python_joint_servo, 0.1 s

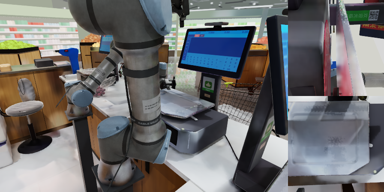R joints -52 -76 -69 -120 86 36, 363 -234 549, 12 0 -99, 4 -100 0, 88. L joints -88 -139 -70 -154 30 93, 537 -22 160, -46 -89 3, 1 2 100, 24. Camera -193 -830 522, 51 79 -35, 84 -55 -1
right.servo_j([-0.899, -1.329, -1.200, -2.087, 1.503, 0.621])
right.gripper.move(0.088)
left.servo_j([-1.538, -2.431, -1.223, -2.692, 0.517, 1.618])
left.gripper.move(0.024)

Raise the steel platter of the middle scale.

left.servo_j([-1.531, -2.425, -1.229, -2.691, 0.524, 1.616])
left.gripper.move(0.000)
